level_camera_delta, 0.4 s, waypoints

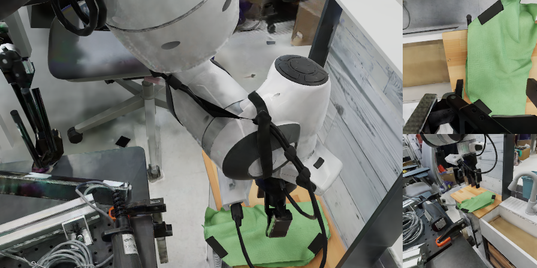R 123 661 392, 0 100 -1, -11 1 99, 77. Camera 814, 0 74 67, 100 0 0

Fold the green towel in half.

R476468507500502501511
